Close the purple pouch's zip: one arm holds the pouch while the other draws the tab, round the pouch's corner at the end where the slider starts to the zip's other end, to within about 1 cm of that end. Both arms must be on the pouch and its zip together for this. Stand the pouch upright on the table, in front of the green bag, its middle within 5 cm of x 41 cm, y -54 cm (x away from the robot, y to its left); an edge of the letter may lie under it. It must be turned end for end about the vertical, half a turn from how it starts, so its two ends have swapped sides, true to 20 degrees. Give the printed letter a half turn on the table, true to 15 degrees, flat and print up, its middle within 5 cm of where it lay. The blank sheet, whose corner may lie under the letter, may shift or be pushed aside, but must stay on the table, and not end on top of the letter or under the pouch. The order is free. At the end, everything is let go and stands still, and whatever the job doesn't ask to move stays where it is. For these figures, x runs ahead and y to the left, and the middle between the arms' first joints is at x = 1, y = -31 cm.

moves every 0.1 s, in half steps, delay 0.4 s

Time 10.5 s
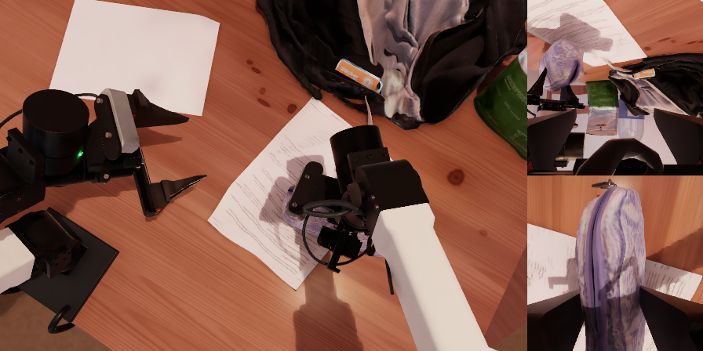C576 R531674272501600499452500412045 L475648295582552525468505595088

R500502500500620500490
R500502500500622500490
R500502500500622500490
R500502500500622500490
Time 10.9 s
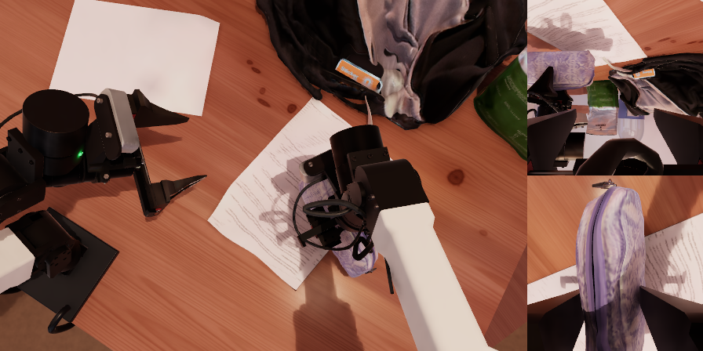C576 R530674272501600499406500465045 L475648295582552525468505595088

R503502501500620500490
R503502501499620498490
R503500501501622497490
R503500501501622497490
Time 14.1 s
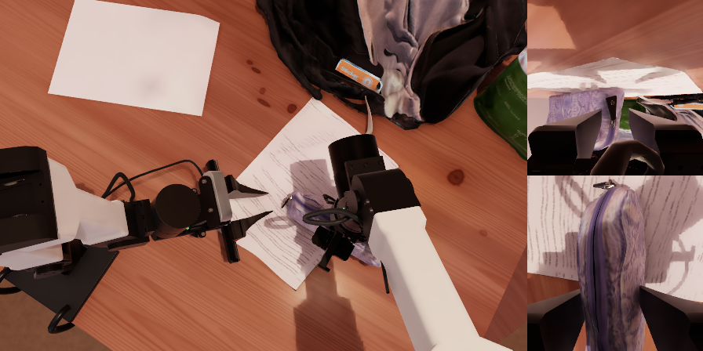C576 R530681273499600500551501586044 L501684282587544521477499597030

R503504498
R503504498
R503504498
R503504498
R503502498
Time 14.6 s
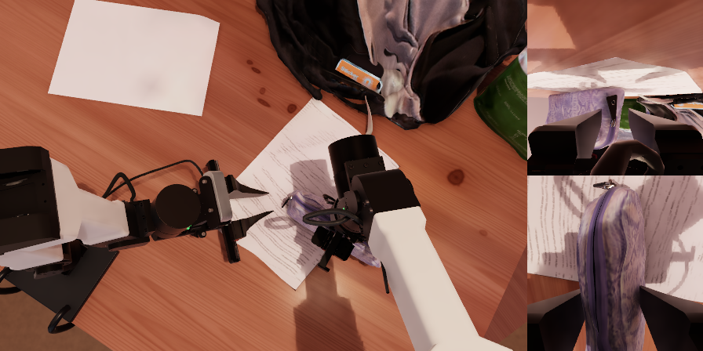C576 R530681273499600500552500585044 L502684282587544521477499597030

R503502498
R503502498
R503502498
hold
L514506503500502500500
L525510506
L526510505500504500500
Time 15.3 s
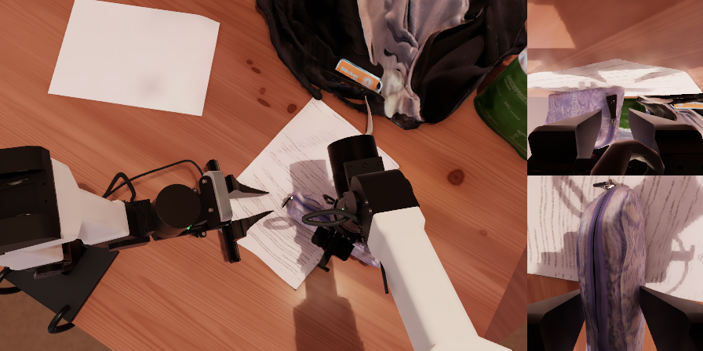C576 R530681273499600500552500585044 L502684282587544521476500597030

L520508502
L512506500
L512504500
L513504499
L513506499
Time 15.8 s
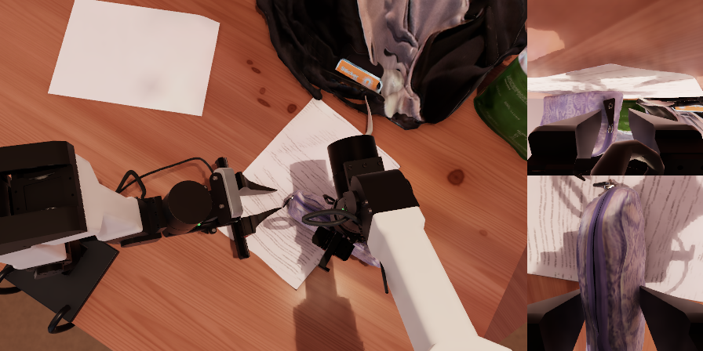C576 R530681273500600500552500585044 L506686284587544521476500597030

L509506499
L508504498
L509504499
L506504499500504500470
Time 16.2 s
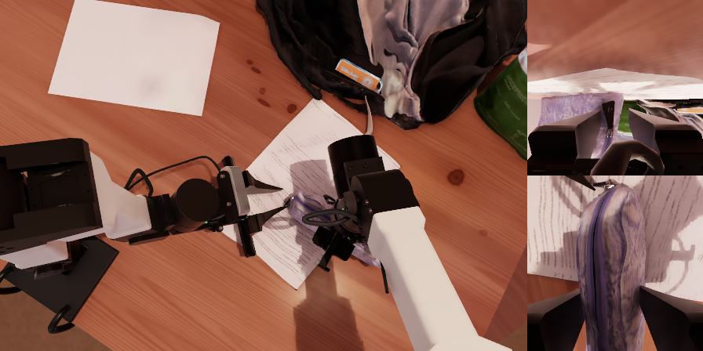C576 R530681273500600500552500585044 L508687284587544521476500597030

L502502496500504500470
L500500496502502499484
L499500498502500499495
L499500498500500500495
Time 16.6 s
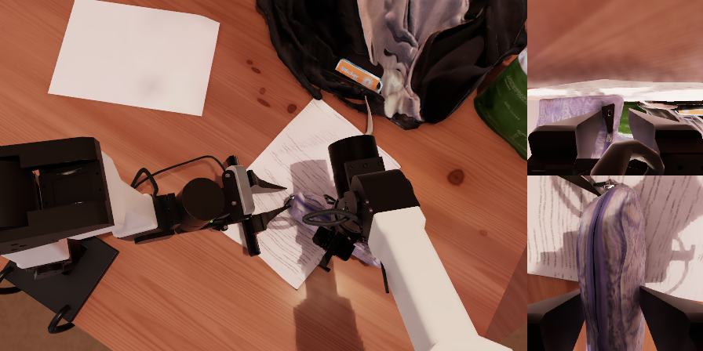C576 R530681273500600500552500585044 L510688285587544521477500597023

L499500498500502500495
hold
hold
hold
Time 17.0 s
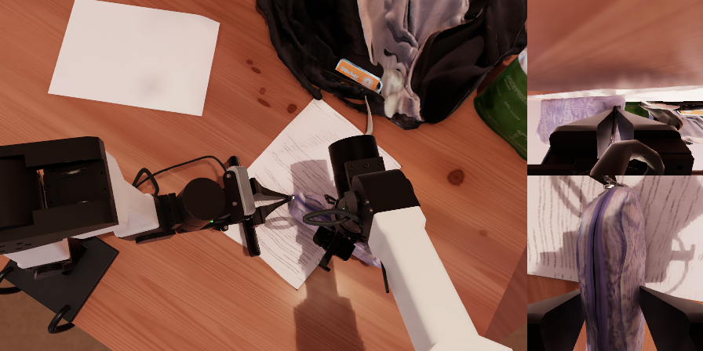C576 R530681273500600500553500585044 L510688284588544520478500597005

hold
L497498502513508506495
L493494507525518510495
L495490510534522514495
L497488511537524515495
L498484513538524516496
L499480514538524516496
L501478513538522516496
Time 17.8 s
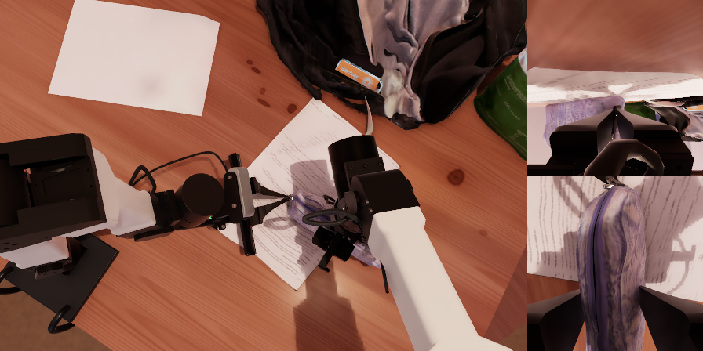C576 R530681273499600500552500585044 L509687284587546517485491599005

L499478514538522516496
L500478512538522516496
L502476511538522516497
L504474510537522515497
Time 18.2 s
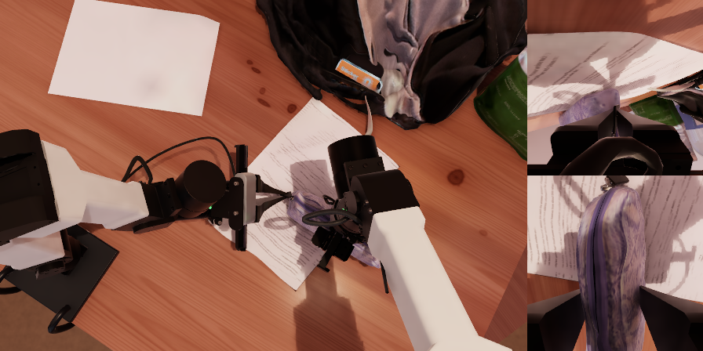C576 R530681273499600500552501586044 L508684286585551514504468595004

L505474509538522516497
L510474505537522515498
L514472503538522512498
L511478503526514508498
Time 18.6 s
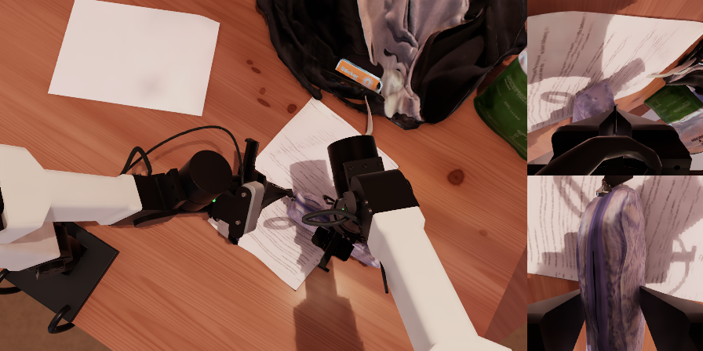C576 R530681273499600500552501586044 L508680286582556512523449583003

L514480501522514505498
L516480500523516507498
L517478497523516507498
L518478496523516507498
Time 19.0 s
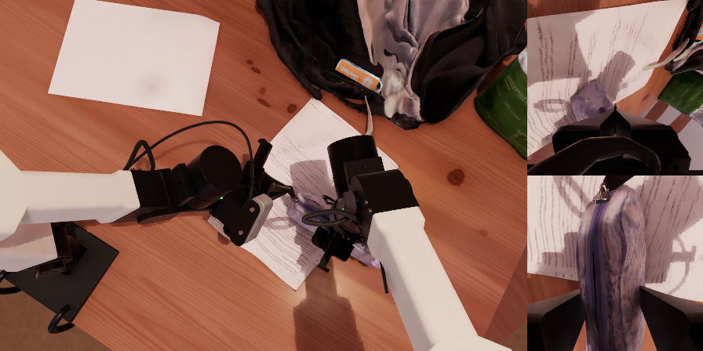C576 R530681273499600500552501586044 L509677287577562514539436566002

L517478494525518506498
L517478494522518505498
L515482493514514503498
L513486494504508500498
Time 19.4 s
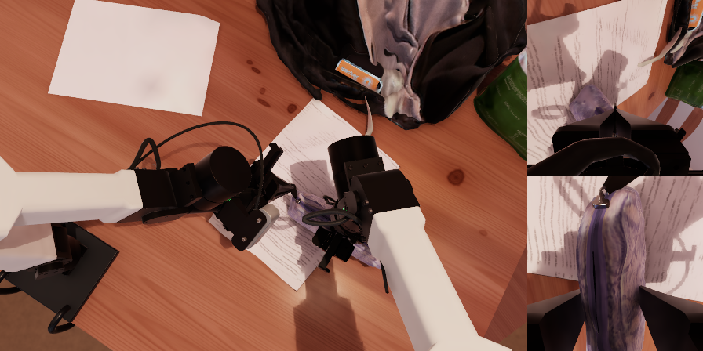C576 R530681272500600500552500586044 L510676287574565516549431553002

L510488494
L510488494
L510488494
L510488494
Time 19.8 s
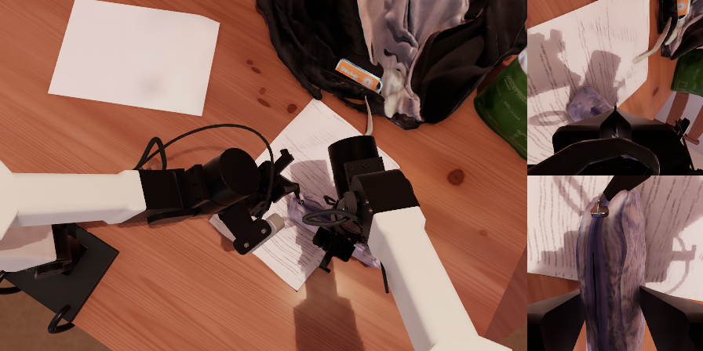C576 R530681272500600500552500585044 L511674287573566518556428541002

L509490495
L507492496
L505494497
L505494497
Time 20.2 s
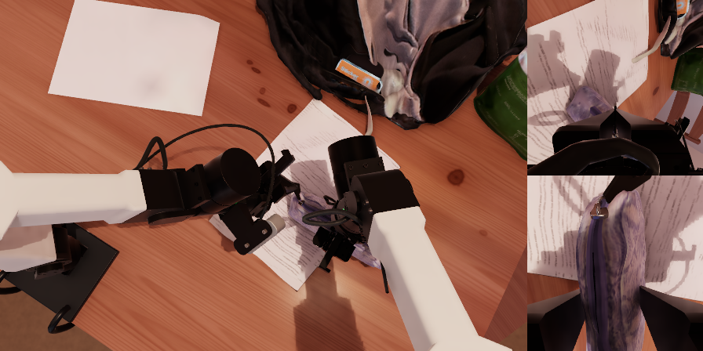C576 R530681272500600500552500585044 L512674287573567518556428540002

L505494497
L505494497
L503494498
L503496498
R498500504 L503496498
R498500504 L502496499
R498500504
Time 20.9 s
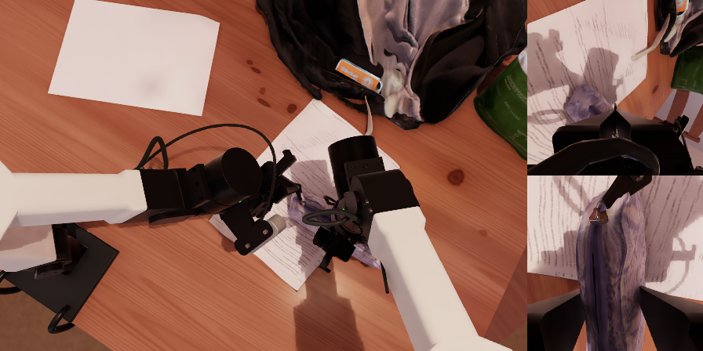C576 R530681272500600499552500585044 L512673287573566517556428540002

R498502504
R498502504
R498502504500500500540 L500498500502500499514
R498502504500500500540 L501498502502500499508
R495498503501498502533 L498504504
R490488506505498504513 L484526508500494512500
R490488506503498505500 L484524508502494511500
R490492506503498505500 L488518507500496507500
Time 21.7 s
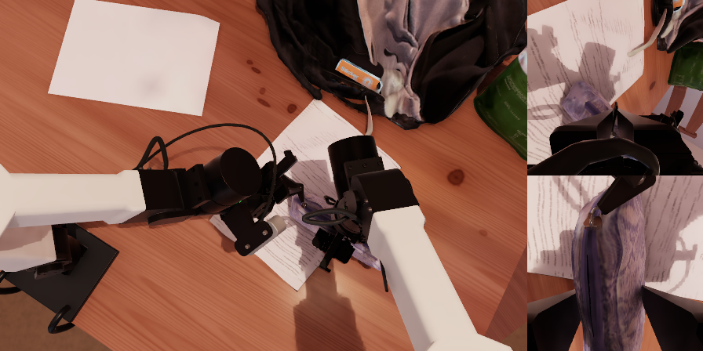C576 R531682272502600498552501585061 L514671286576563515554426539008

R492496502 L493512504
R496498500 L496508500
R507500496508500514500 L499504498492512495500
R518502491517502527500 L499502498483524487500
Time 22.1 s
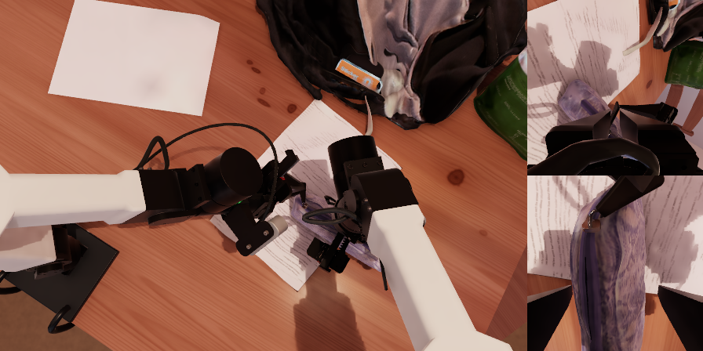C576 R531682272501600499553501585083 L514671286575564516554426540010

R525502494524504535500 L504498495478532483500
R520502497526504535500 L505494490479536480500
R517502497526504535500 L505494490478536479500
R520502497527504537500 L505494490478536479500
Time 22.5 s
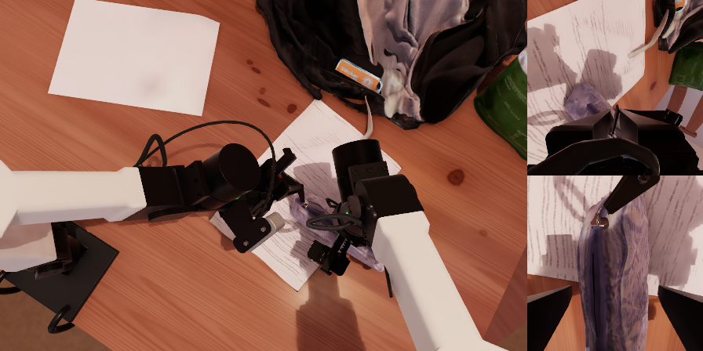C576 R531682271495600502553501585083 L513673287576564512555427541010

R520502497527502537500 L505494490476536480500
R520502497528500534500 L505490490478536479500
R518502498528500534500 L504488491478536479500
R520502497529498536500 L502490492478536479500
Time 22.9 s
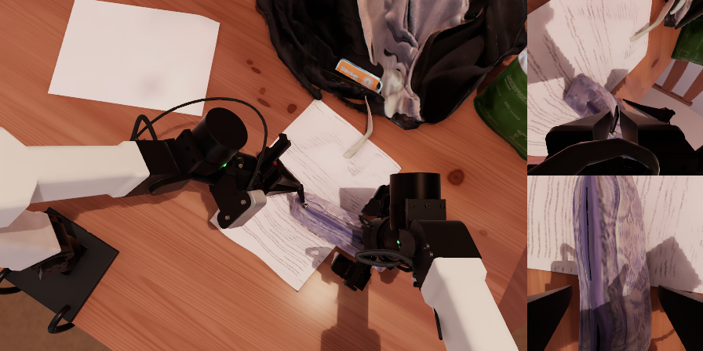C576 R536683269473595516556502583083 L513673287582556488555428542010

R518502496529498532500 L501492490479534480500
R514502496526498527500 L499492491482528483500
R511502498521498522500 L499492491484524486500
R506498501514498515500 L499496494490514492500
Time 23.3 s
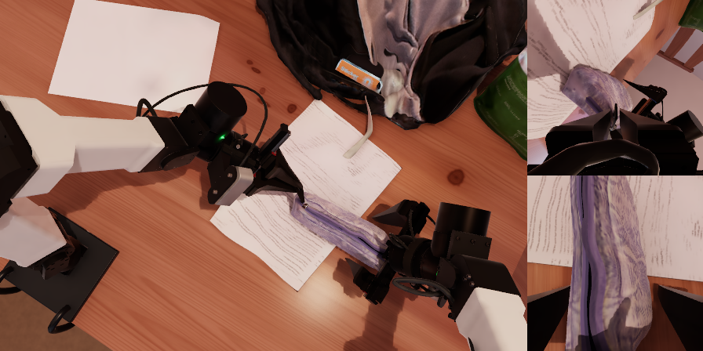C576 R541685266453583531558502581083 L514673286583542463555428542010

R506498501513498513500 L497498495491514494500
R508500498514498515500 L498498497490516492500
R511502495515500517500 L497498495488516491500
R510502496515500517500 L496498493488516491500
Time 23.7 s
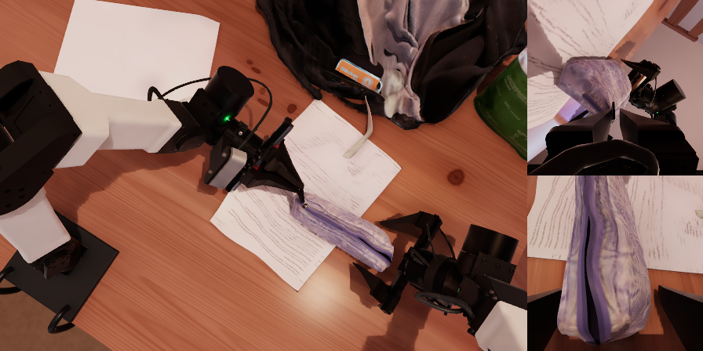C576 R543686265441570540558502582083 L514672286579529447555427541010

R506500499512498512500 L497496495491512494500
R503496501506498506492 L496498498493508497490
R499496503504498502492 L496498498497504499490
R499496503504500502495
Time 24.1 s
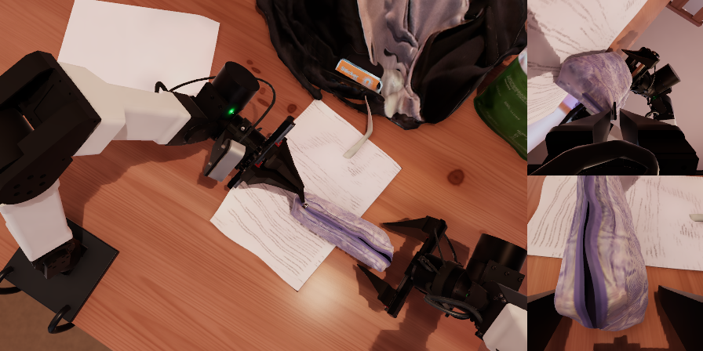C576 R545686264435561545558502582083 L514672285576523439555427540010

hold
hold
hold
R500500500500500500460
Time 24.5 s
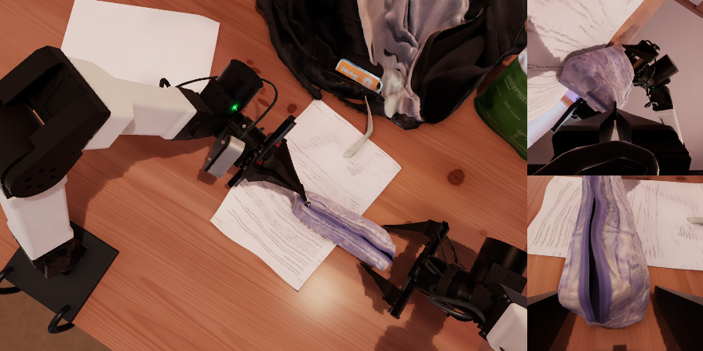C576 R546687264433557546557501582076 L514672285574520436555427540002

R500500500500500500460
R500500500500500500460
R500500500500500500460
R500500500500500500460
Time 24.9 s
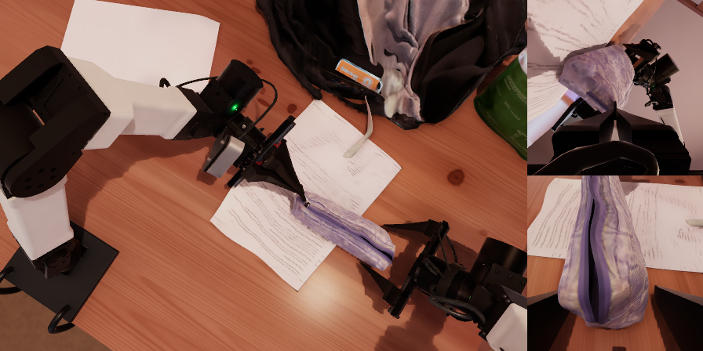C576 R546686264432556547557500582069 L514672285573520435555427540002

R500500500500500500460
hold
hold
hold
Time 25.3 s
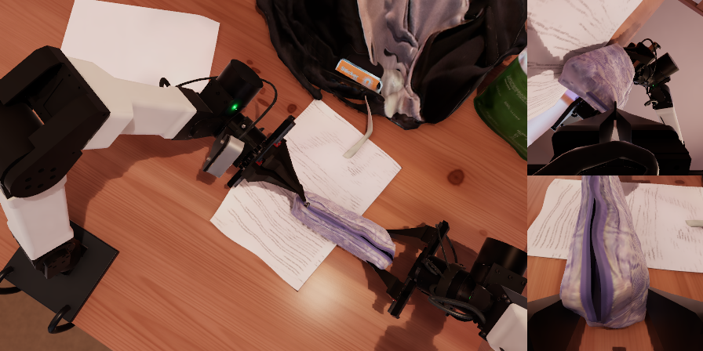C576 R546686264432556547557500582054 L514672285573520435555427540002

hold
L504492495514506501498
L509486492530512503498
L521484485539516506498
R501504497 L527488479542516507498
R501504497 L535492476544516506498
L539492476541518505498
L544494476541518505498
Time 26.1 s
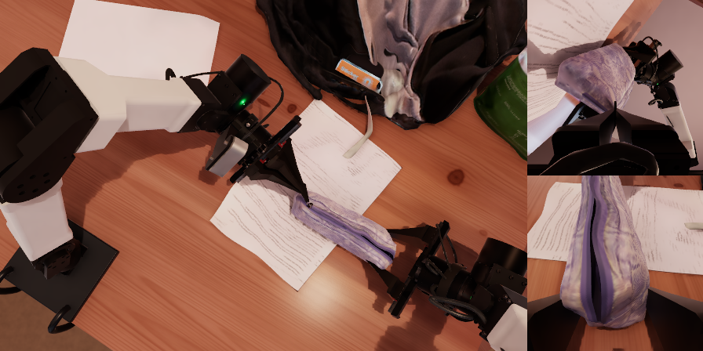C576 R546685265431555548557500582054 L515670284570527434557424529002

L545496475541516505498
L547498473543516504498
L549500472543516504498
L549502472543516504498
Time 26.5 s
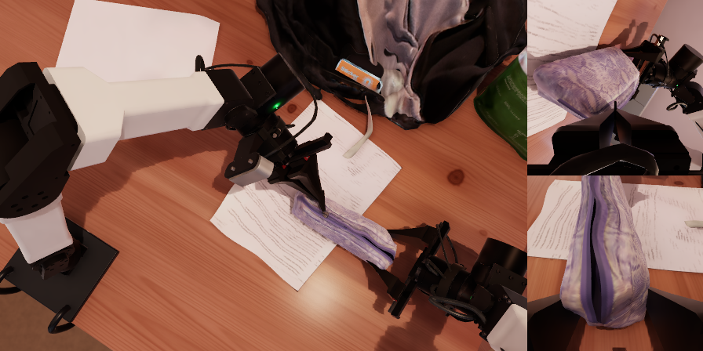C576 R546686264432556547557500582054 L522667280562547437562422502002

L550502471543516504498
L549504472543516504498
L549504472544516503498
L547506473544516503498
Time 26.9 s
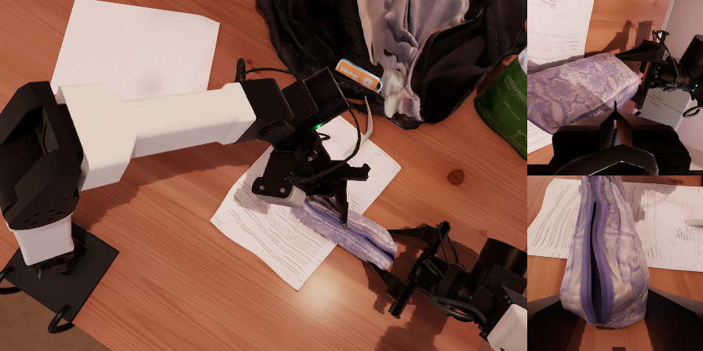C576 R546686264432556547557500582054 L531665275553564445563427475002

L547508473544516503498
L544512476543516504498
L540516478544516503498
L533520482544516503498
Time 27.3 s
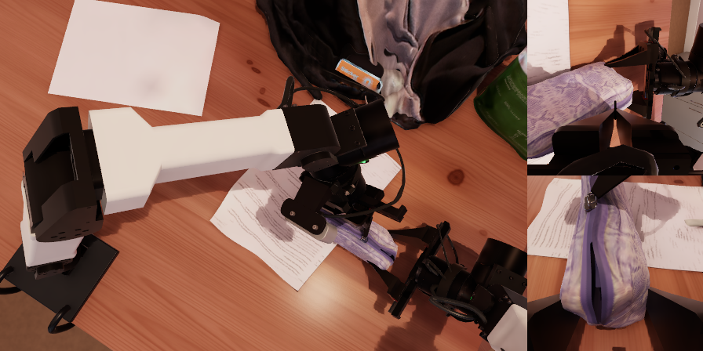C576 R546686264432556547557500582054 L539665269545579458562439450002

L530524484544516503498
L523528488545516505498
L517532490544514506498
L508526498529508506498
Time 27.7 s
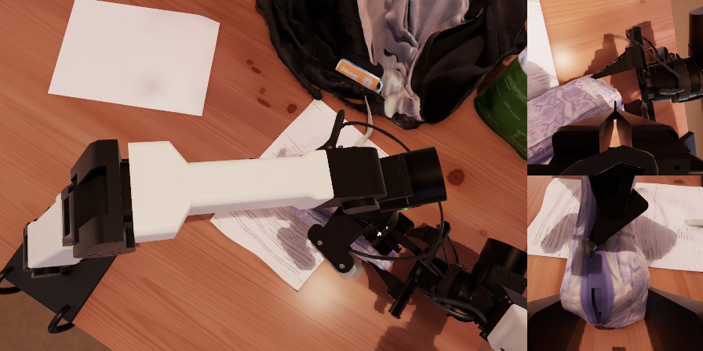C576 R546686264432556547557500582054 L547666264539589476556456430002

L506526501526508505498
L506528501526508505498
L504530500529508506498
L502526503523506507498
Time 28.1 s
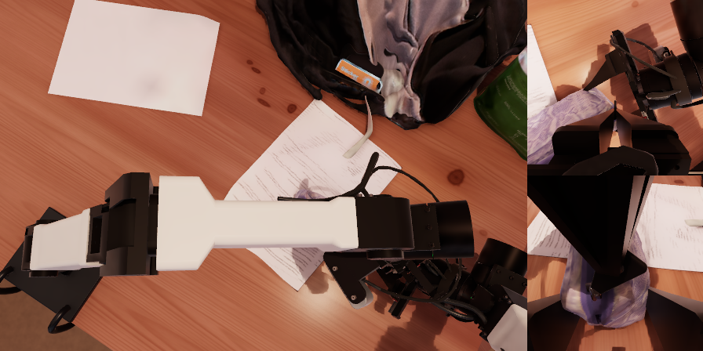C576 R546686264432556547557500582054 L551669261536593494550475417002

L499526506515504505498
L498526508509502504498
L498530508508500505498
L498526508508498505498
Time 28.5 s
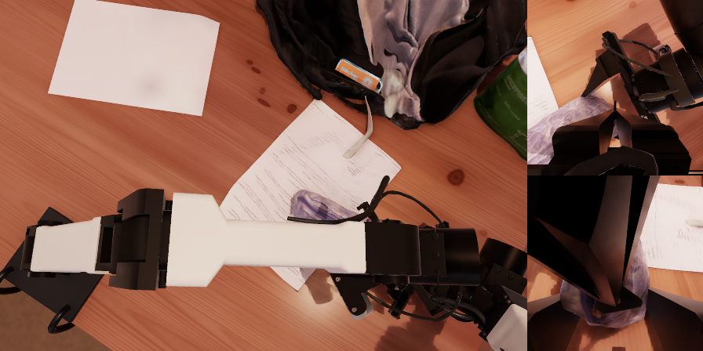C576 R546686264432556547557500582054 L553671259535594504545487412003

L496526509508498505498
L495520508507498503498
L494518509506498506498
L494512509506498506498
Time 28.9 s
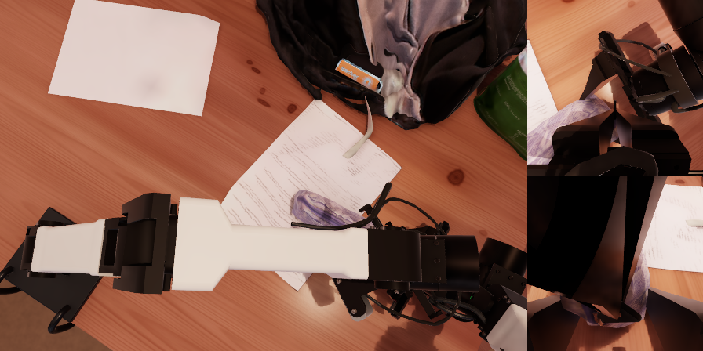C576 R546686264432556547557500582054 L554673259535593506544489411003

L494512509508498505498
L494512509507498503498
L495512508505500504498
L494508509
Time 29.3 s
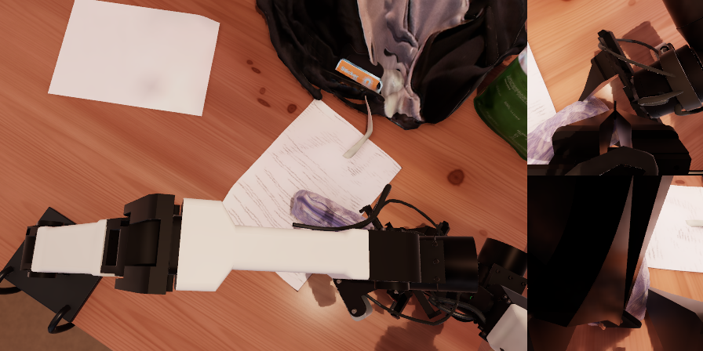C576 R546686264432556547557500582054 L554675259535594506544489411003

L494506509
L494506506
L494506506
L494504506
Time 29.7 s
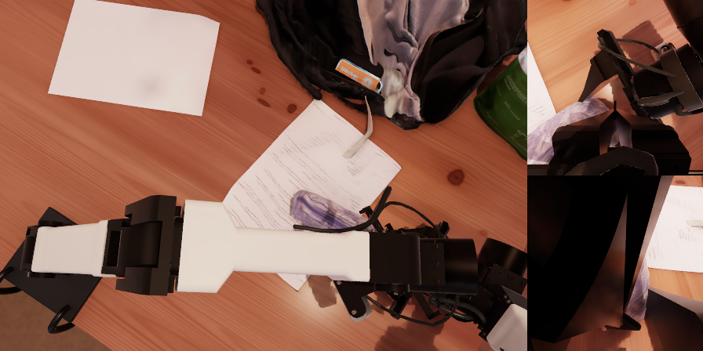C576 R546686264432556547557500582054 L554675259535593507544490411003

L494504506
L494504506
L496504505
L496504505
L496504505
L496504505
L496504505
L496504505
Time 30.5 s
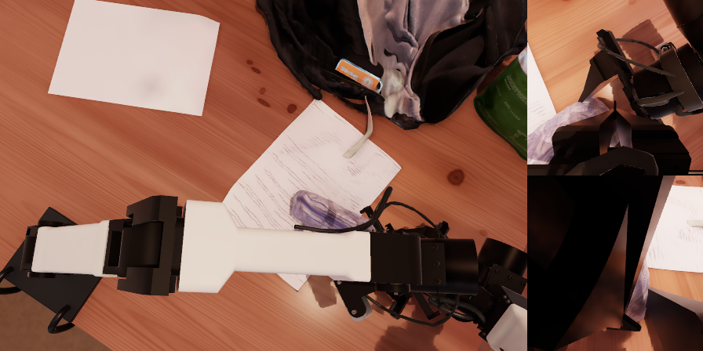C576 R546686264432556547557500582054 L554675259534594507544491410002

L496502505
L496502505
L496502505
L496502505
L496502505
L496502505
L496502505503498501514
L496502505503498501510
L502500499499500498506
L503496498
L503496498
L503496498
R500500500500500500531 L493470497
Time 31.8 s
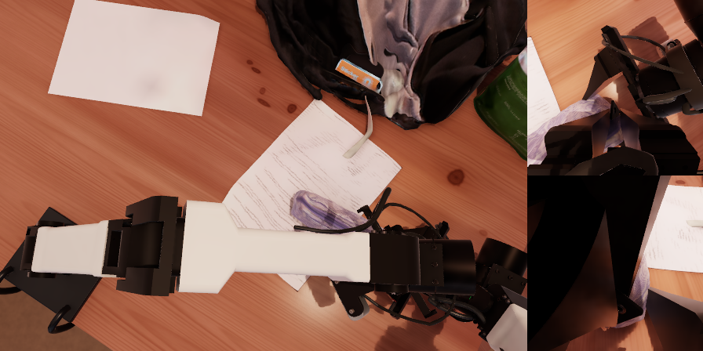C576 R546686264432556547557500582054 L553676260533594509544493411011

R500500500500500500531 L482442494
R500500500500500500525 L478424490
R496498500500498500505 L483420484492504491509
R494498501 L482422490489504486509
